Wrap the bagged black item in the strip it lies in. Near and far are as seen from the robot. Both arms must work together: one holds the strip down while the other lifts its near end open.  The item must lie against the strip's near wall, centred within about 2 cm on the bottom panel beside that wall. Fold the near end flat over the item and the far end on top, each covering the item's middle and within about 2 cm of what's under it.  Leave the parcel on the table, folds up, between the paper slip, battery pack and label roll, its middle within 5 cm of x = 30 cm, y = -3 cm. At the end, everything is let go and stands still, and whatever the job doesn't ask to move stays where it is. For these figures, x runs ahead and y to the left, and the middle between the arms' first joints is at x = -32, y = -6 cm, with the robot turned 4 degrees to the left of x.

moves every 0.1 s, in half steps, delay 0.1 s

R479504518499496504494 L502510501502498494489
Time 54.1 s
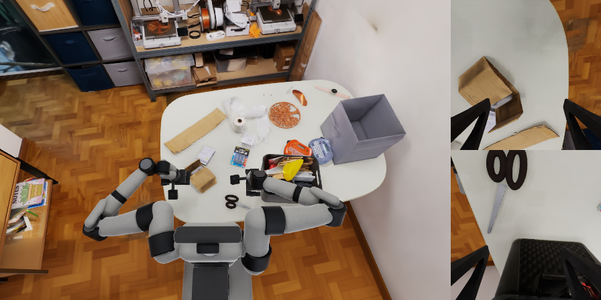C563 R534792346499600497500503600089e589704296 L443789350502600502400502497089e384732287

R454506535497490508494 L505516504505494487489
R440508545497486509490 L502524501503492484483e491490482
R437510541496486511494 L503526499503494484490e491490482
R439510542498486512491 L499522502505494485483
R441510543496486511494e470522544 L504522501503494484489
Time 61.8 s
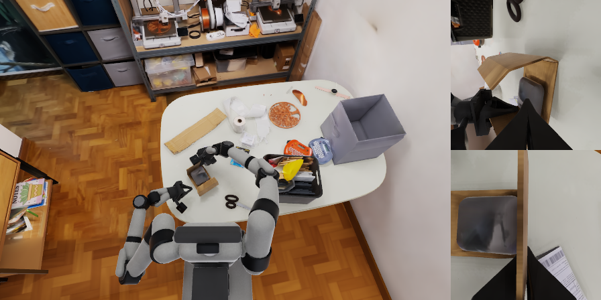C563 R467811383454587481444489582002e545727333 L458802347574556537449583476000e408771250

R517458493531514515498 L503484456499506497500
R515450482534512518498e583472468 L506480447499508497500e517500464
R520458490531512515498e568480469 L508482452498508499500e523504466
R518474496522510510498 L507488468
R513484492514506507498 L509488474
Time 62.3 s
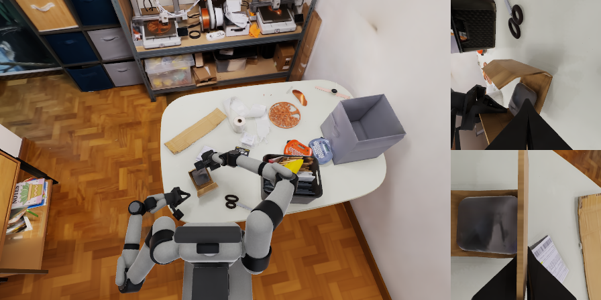C563 R470803380444583505455464582002e560722327 L457799338576556534449583477000e409770243

R508478496514504507498 L509488475500504500500
R504476495513504507498 L510488476e522508485
R503480497511504504498 L507492481e525512488
R502482501509502503498 L507490486
R501482503509502503498 L505492487
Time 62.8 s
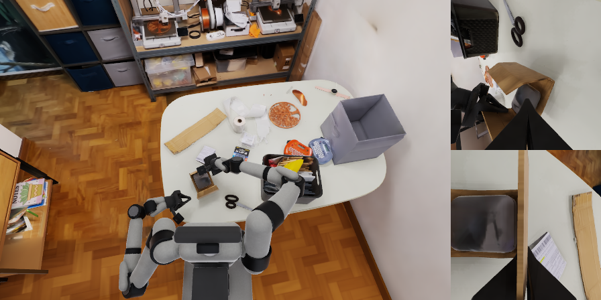C563 R472802377440579515461455580002e565721324 L459797333576556532449583477000e413771239

R501480503509502503498 L505496491
R502480501509502503498 L504498495
R502480501509502503498 L503496497e516512503
R501480503509502503498 L503496497e520514505
R499482504508500503498 L502496501
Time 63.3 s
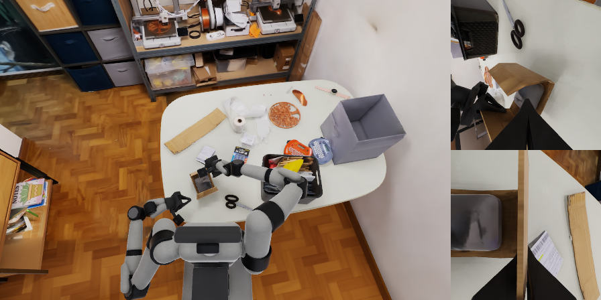C563 R473801375439577520464450579002e567720322 L459797331576556532448583477000e415771238

R498484506
R497486508
R497486508
R497486508
R497486508
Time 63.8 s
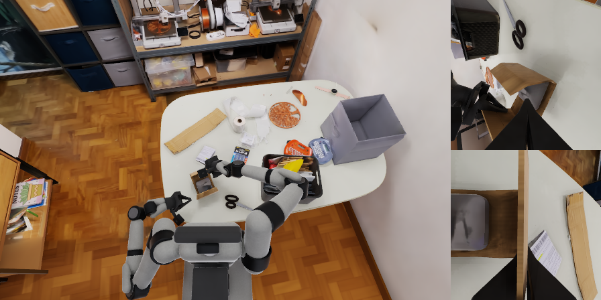C563 R473800375439576522464449578002e568720322 L459796332577556532449583478000e416772238

R498488506
R499492504
R499496502
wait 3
R494514511485500495498 L500498513
R489530519472498490498 L502496524
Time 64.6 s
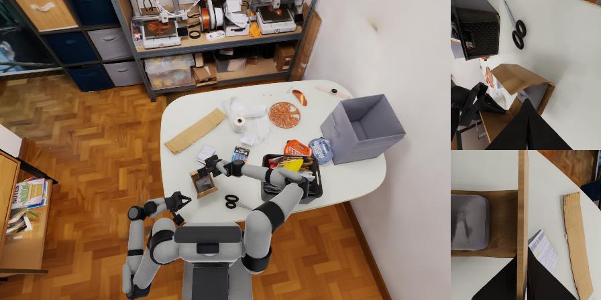C563 R473799376439576521464449578002e567720322 L459796332577556532449583478000e416772239

R487548525479498495498 L503496529
R483560513489498502498 L501498528499500502500
R489568494493498502498 L500502525
R495564490 L498502523e502512524
R493540495497498503498 L509504518e512516519
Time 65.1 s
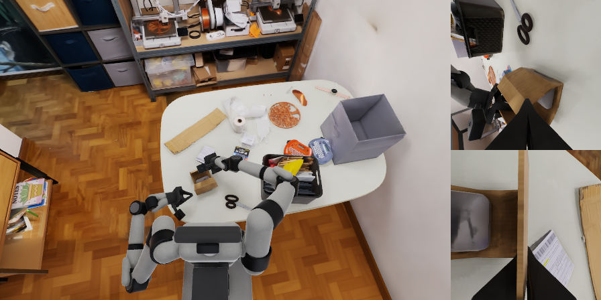C563 R472809381441580513462458582002e561726326 L461795337578554531450584479000e414773244

R494526498 L519500517
R496514499 L536498523
R496508499 L543500534
R499506497 L522500546
R499506497 L493506557e506516555
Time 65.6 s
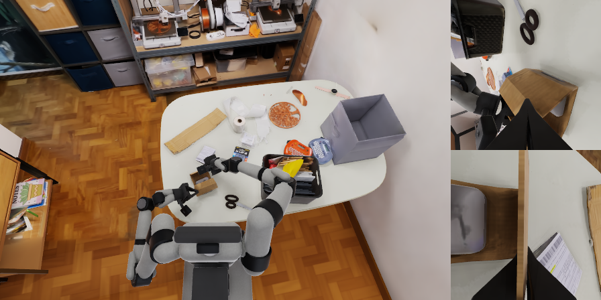C563 R471814381440579512461458582002e560730326 L468796342578555530450584478000e417777250

R499506497 L478522562501494498500e515518554
R499506497 L487530555501494492500
R499504497 L490538545500494489500
L492542540500492489500
L501554528501492490500
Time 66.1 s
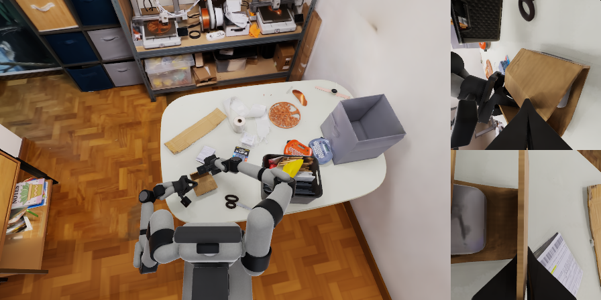C563 R471814381440579512462459583002e559730326 L465803355579552533454585475000e421781261

L508564520500492487500
L507542509499496491500e518506508
L504524508e491496501
L498522506
L497524503
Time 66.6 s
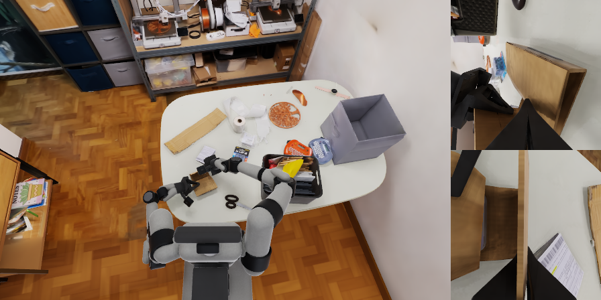C563 R471814381440579512462459583002e560730326 L467814358581546535461588474000e428784264

L494522498
R504492495508500503498 L494512498e469490491
R507482487514500507498 L494510498e460486488
R510478478520500509498 L492510497
R514480473520500509498 L492512497
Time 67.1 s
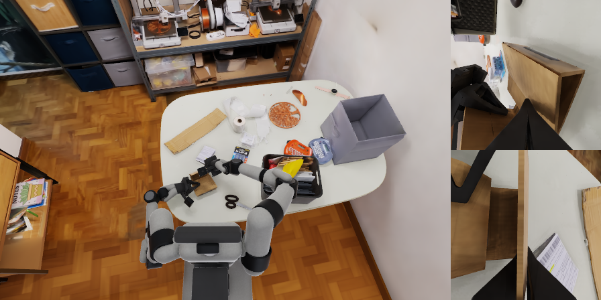C563 R471812379437576517463452580002e562730324 L467815359582545536463589475000e425783265

R514486471524500510498 L494510500
R515494469530500512498 L494508500e477490492
R513500475533500514498 L496502501e471488492
R512506479533500516498 L494498498
R510504484518500508514 L491488497
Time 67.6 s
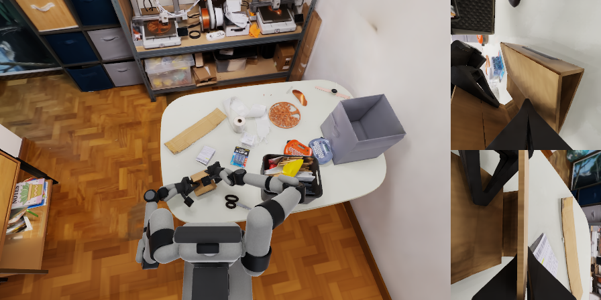C563 R474809374429561534470429564002e568729320 L467815359581546536461589475000e422782264

R512502489504502501511 L487482495
R532484492500500500508 L474482484
R557470495 L462488474
R564470499 L466494471e469482474
R533468522488504492500e518470490 L475490464496498494500e466478465
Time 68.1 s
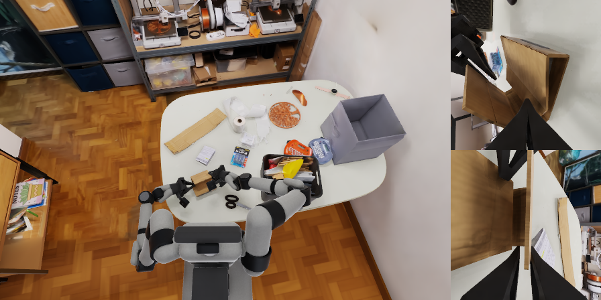C563 R481807371427558537471426560012e572727317 L460813356580548536459587473000e417779261

R499470534471502486500e499476510 L471484460492494493500
R462466512467500484488 L475490462490494492500
R446472479467500484488 L485498465487494493500
R457486470478498490500 L494496481493496495500
R473500469478498490500 L499498491496500499515
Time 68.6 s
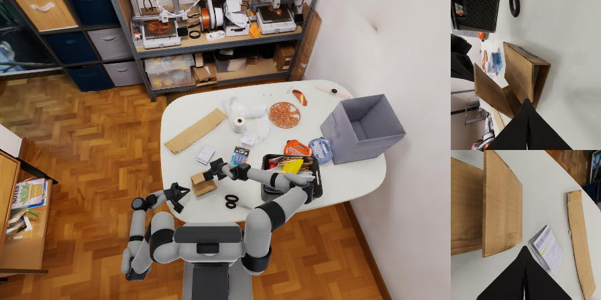C563 R477801372435573522465446576000e572721318 L454811348581547537465587465000e412775253

R485514469469500485500 L503496499501500498515
R493518470478500490500 L504498501501500498527
R499518478 L505498504501500498516
R512528485 L509502503501500498524
R514534484 L513504507503500499516
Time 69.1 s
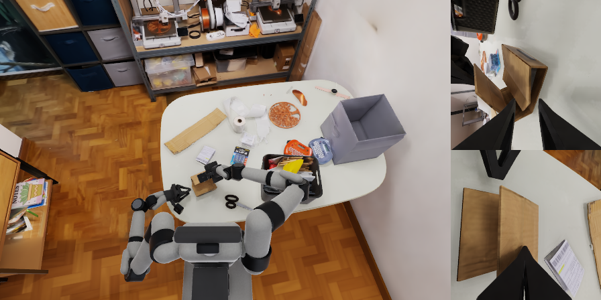C563 R474804365439579509461460583000e569722321 L455812347581547535465587465031e411774253

R512536489 L508500507501498498509
R508534494 L504494506
R507528498 L501494504
R501522496 L501494503
R501500498 L501494503
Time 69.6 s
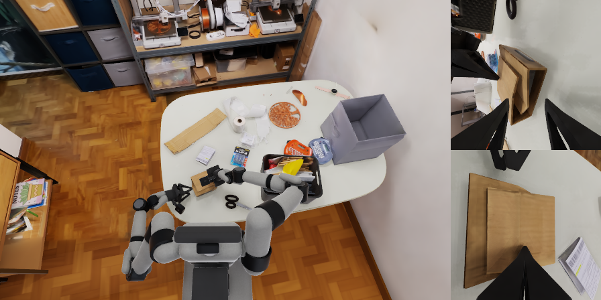C563 R476812364440580510462461584000e569725320 L456813348580548536464586464043e412775253

R504482499 L501494503
R517468506 L501494503
R528462512 L501496503
R526474511
R524480510
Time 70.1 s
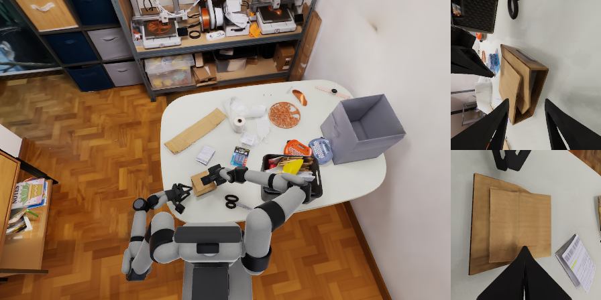C563 R478809364440579509462461584000e571722319 L456813348580547536465587464043e412775253

R521480505
R523480508
R520482509
R514484507
R511486504
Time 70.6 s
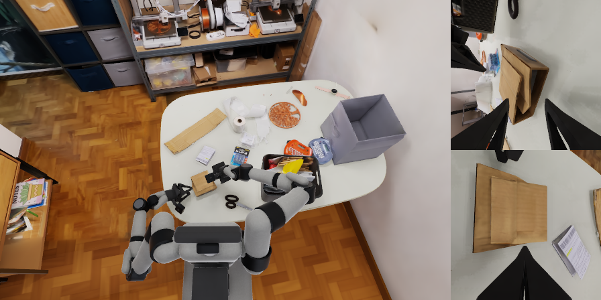C563 R483805366440580510462461584000e574719317 L456813348580547536465587464043e412775253

R509488503
R509488503
R509488505
R509486505
R507488505
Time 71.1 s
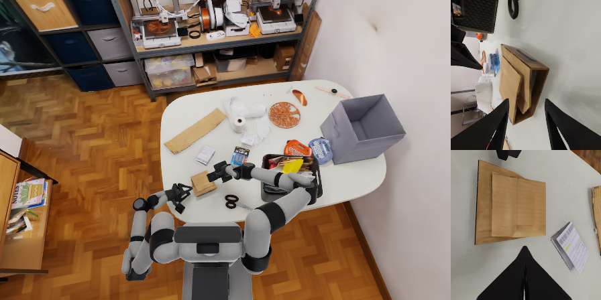C563 R486803367440580510462461584000e575717316 L456813348580547536465587464043e412775253

R506492502
R502494501
R502494501
R500494500
R500494500
R500496500
hold
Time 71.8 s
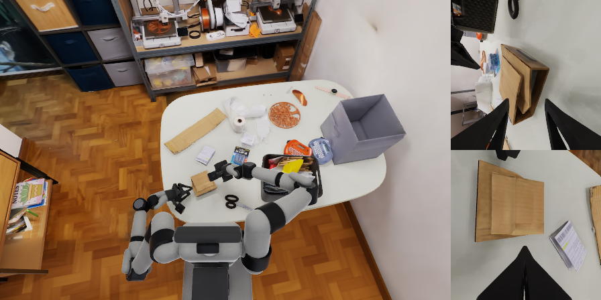C563 R486802367440579510462461584000e575716316 L456813348580547536465587464043e412775253

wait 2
R525490490496508494500 L505508527498500495500
R549478481489514488500 L512514555493500489500
R564474480489518483500 L518508553498498493500
R565474483489518483500 L524498534
R561474477488518485500 L527502514
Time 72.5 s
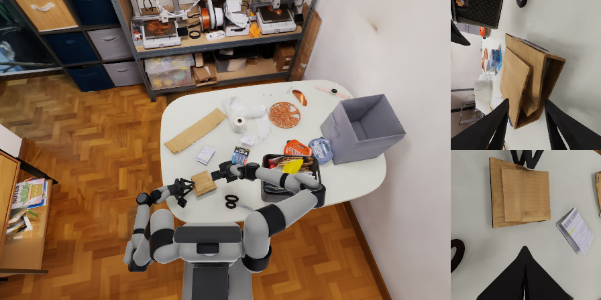C563 R495798363447584509467469589000e579709311 L459814356583543536470588462043e412776261

R562474479488518485500 L521506505
R562474479488518485500 L505502504503500497487
R564474480488518485500 L499500497506502489487
R563474478488518485500 L498496493507502486479
R563474478486520485500 L498500493505500485487
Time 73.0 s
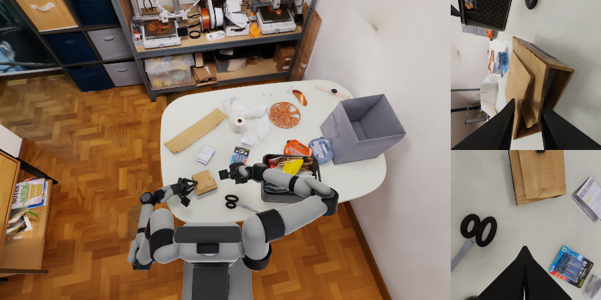C563 R509791357459591507478483596000e583698302 L463814357585537536476590465026e416778263

R561474477486520485500 L503488497507500486477
R561472477488518485500 L508486496507500486483
R561474477488518485500 L506494496505502493487
R559474478488518487500 L501510492499502502491e487494500
R538484488493510491500 L498514493497502503492e482490498
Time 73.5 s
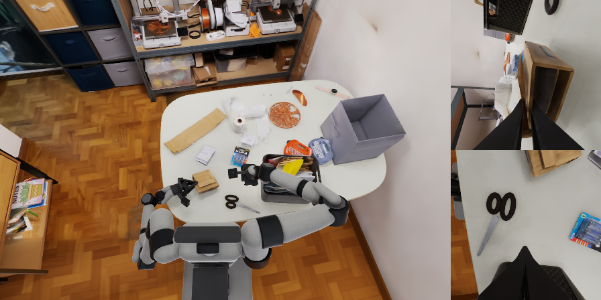C563 R524784351471596501493497600000e585689293 L465809358589523539488595470009e419780263

R517494495 L498500495511502504492
R503502497 L499486497524502504493
R501504498 L498476499522500503493
L503472499515500501493
L501476498511500500494e484492492
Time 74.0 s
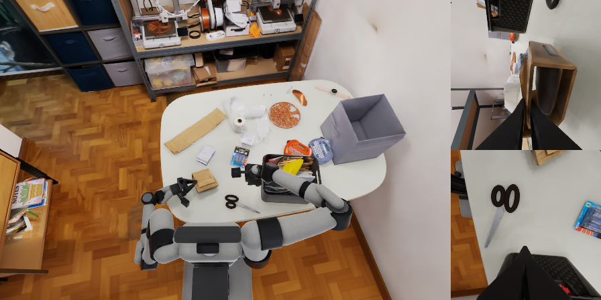C563 R527782350474596500496499600000e585687290 L464807359589520542487597481007e421781263

L499484497509500499494e477490492
L498494495
L500496494503502503494
L501494496
L499492497504500501494
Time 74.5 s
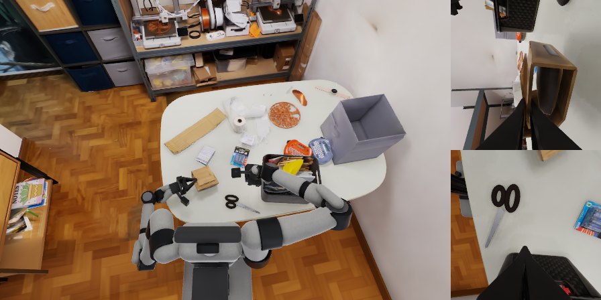C563 R527782350474597500496499600000e585687290 L465801359589516543488599488007e419780262

L499494497504500501494
L499492497506500502494e489494496
L497498497e484492497
L498502495
L500506494
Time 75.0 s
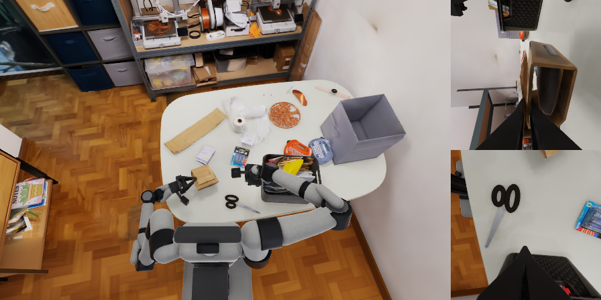C563 R527782350474597499496500600000e585687290 L464799360588515544488599491007e418779262

L499504496
L499504496
L499504496
L501502496
hold
hold
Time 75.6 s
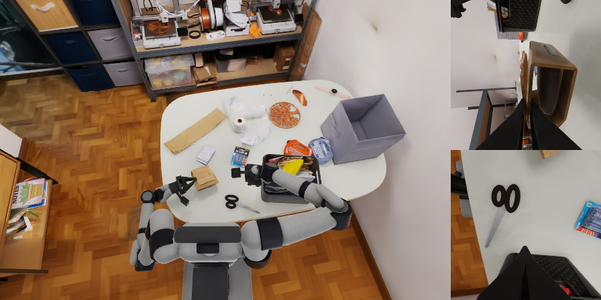C563 R527783350474597499496500600000e585687290 L464799359589515544487599491006e417779262

hold
L509500529500498500494
L519500555500494500494
L518496564500492500494
L517492567500492500494
L520498571499492502494
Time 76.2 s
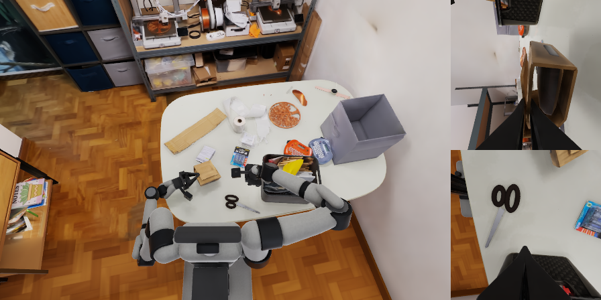C563 R527783350474597499496500600000e585687290 L468799368587515546488599491006e419780268

L516496563501492503494
L517492565502492501494
L522498571499492502494
L519496562499494502494
L519490562500494500494
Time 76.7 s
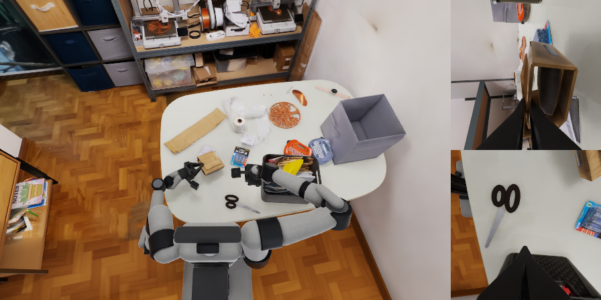C563 R527783350474597499496500600000e585687290 L473800383584516552487599489006e423781279

L520498569499492502494
L520498558499492502494
L519490560500490500494
L522496569499486502494
L523498561499490502494
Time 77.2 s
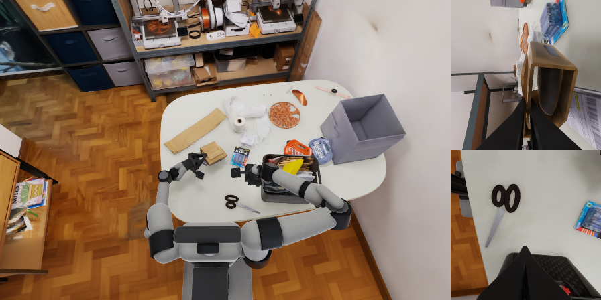C563 R527783350474597499496500600000e585687290 L477800397579517558487598488006e428780289

L523492561500490500494
L522494571500486500494
L525492562501488498494
L527486562501488498494
L524490572500484500494
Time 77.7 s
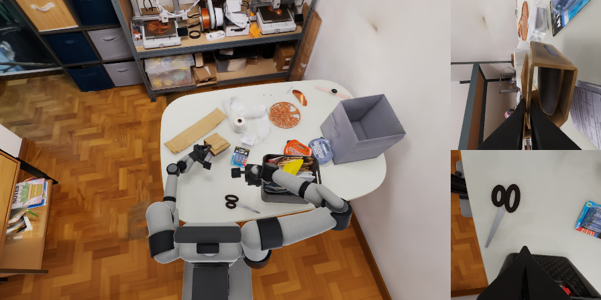C563 R527783350474597500496500600000e585687290 L482801412572519567487598486006e436778299

L523490555501490498494
L525486549503490499494
L521494556500484500494
L525516551490488492494
L524530540483494483494
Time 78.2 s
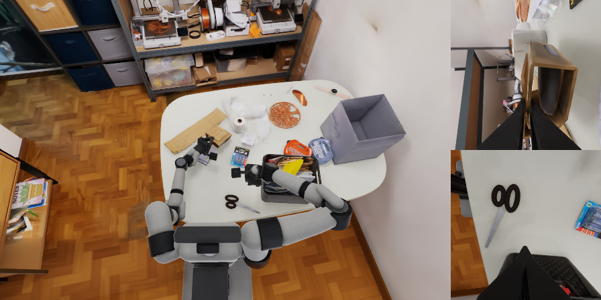C563 R527783350474597500496500600000e585687290 L486802425563521575489598482006e442774308

L510534525479494480494
L504526512479494480494
L508522501485498488494
L510526495491502497494
L508530494482502510514
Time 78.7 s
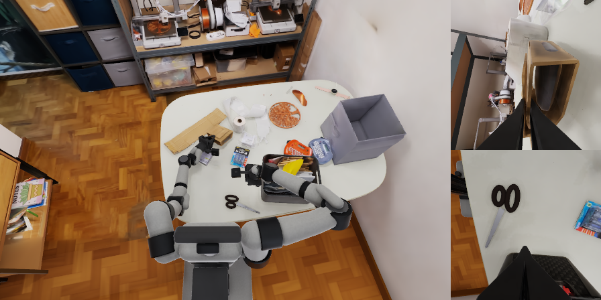C563 R527783350474597500496500600000e585687290 L486808431561521576504596471006e446768316

L506534494471502522510
L503534491466502524519
L498522495469500521512e494506492
L499518497471500522517
L497520497471500524511
